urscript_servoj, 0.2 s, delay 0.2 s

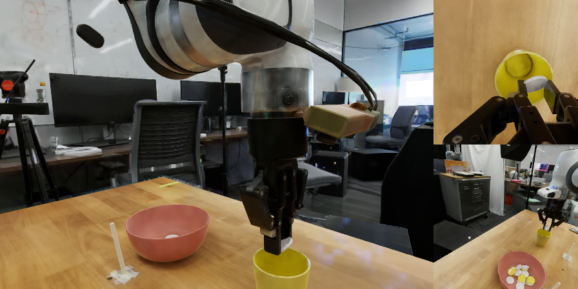R joints -31 22 16 -124 -14 145 -102, 551 -140 117, 1 -3 -100, -99 -15 0, 28. Camera 270 -352 296, 63 76 -14, 77 -64 -2
servoj([-0.5349, 0.3755, 0.2872, -2.1597, -0.2413, 2.5238, -1.7885])
rq_move(174)

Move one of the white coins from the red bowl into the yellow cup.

servoj([-0.5464, 0.4097, 0.2991, -2.1171, -0.2169, 2.4976, -1.8331])
rq_move(255)
